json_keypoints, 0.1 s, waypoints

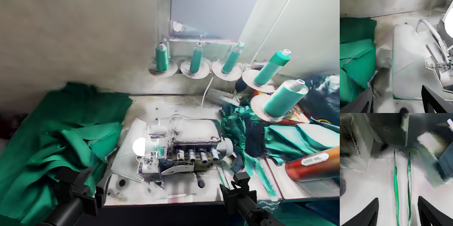R 475 -137 32, 64 10 -76, 15 -99 -1, 47. L 504 304 188, 83 -22 -51, -25 -97 0, 59. Camera 426 116 619, 56 -5 -83, -2 -100 4
{"right": {"points": [397.4, -149.3, 122.5, 469.6, -103.6, 31.9, 479.7, -170.1, 31.3]}, "left": {"points": [403.8, 330.1, 249.0, 493.8, 265.6, 188.2, 514.0, 342.1, 188.4]}}

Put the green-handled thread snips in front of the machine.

{"right": {"points": [406.5, -149.6, 106.6, 478.5, -105.1, 15.0, 488.0, -172.1, 15.0]}, "left": {"points": [403.6, 330.1, 248.4, 493.4, 264.5, 188.0, 514.4, 342.0, 188.5]}}
